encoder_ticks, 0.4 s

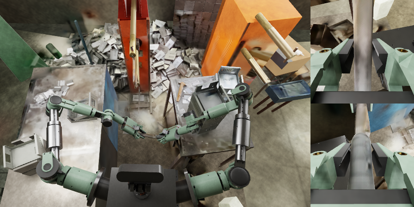R joints 5 63 -21 -115 59 31 46, 325 -83 126, 9 55 -83, 96 -26 -7, 31. L joints 4 59 21 -108 -99 18 26, 355 43 81, -15 -65 -75, -98 21 2, 26. Camera -104 -48 1385, 49 1 -87, 3 -100 1
2101,2761,1808,740,2724,2399,2575,31,2097,2716,2289,821,921,2255,2340,26

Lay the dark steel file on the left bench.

2101,2761,1808,740,2724,2399,2575,70,2097,2716,2289,821,921,2255,2340,0
